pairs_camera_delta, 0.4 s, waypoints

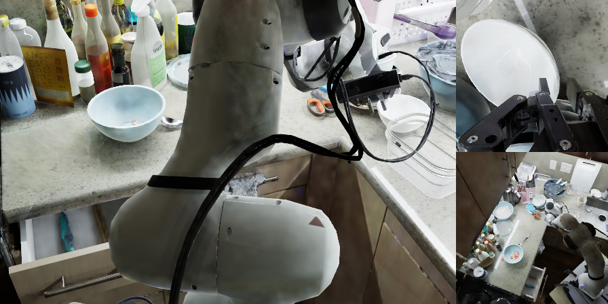R 366 -112 1289, 45 56 70, -89 23 39, 26. Camera 784, 0 -78 -63

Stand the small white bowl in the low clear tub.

rotation rx=+0.2 ry=+0.2 rz=+0.0 grip=-26
